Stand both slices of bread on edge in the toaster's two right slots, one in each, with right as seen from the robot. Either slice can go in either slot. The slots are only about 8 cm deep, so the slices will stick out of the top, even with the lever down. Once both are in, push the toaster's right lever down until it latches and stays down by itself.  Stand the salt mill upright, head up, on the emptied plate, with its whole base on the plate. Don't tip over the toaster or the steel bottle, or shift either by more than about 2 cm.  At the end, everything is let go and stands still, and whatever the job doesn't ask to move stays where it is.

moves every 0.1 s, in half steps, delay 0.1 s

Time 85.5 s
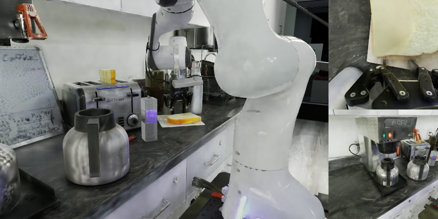C514 R517576534503600508407506464054e518456423

R499496496
R498494497
R498494497
R498494497
R499496496
R499498496
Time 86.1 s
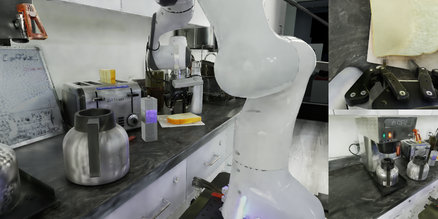C514 R517575534503600509407506464054e518455423

hold
hold
R508500490500504500500
R514500481500508500500
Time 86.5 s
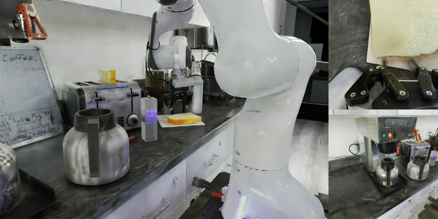C514 R517575533502600508407505464054e519455422

R522500475500518500500
R528498474500526500500
R531496471502532499500
R533496473502534499500
